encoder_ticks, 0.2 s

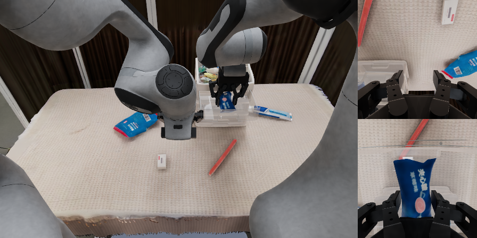R joints 7 9 2 -130 0 138 144, 528 -169 155, 0 0 -100, 0 100 0, 48. L joints -41 -7 9 -153 80 161 29, 402 -8 175, 57 0 -82, 0 100 0, 50. Camera -153 -36 675, 75 5 -66, 4 -100 -3
2125,2149,2070,573,2044,3623,3685,48,1583,1967,2152,308,2962,3882,2376,50

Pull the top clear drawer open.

2124,2148,2071,574,2046,3622,3685,8,1582,1964,2152,306,2960,3882,2378,50
